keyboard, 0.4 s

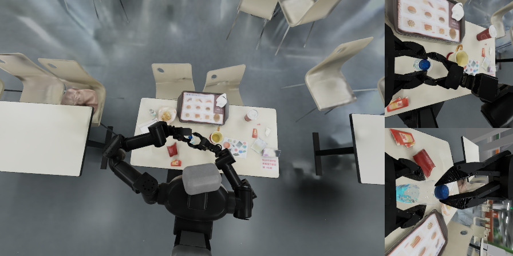R -22 1325 171, -78 47 41, 47 0 88, 61. L -15 1249 167, 55 84 -6, -11 -1 -99, 30. Camera 1452, 0 98 18, 100 0 0

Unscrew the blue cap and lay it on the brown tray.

R> s1 x40 L> a1 r1 q16 x30
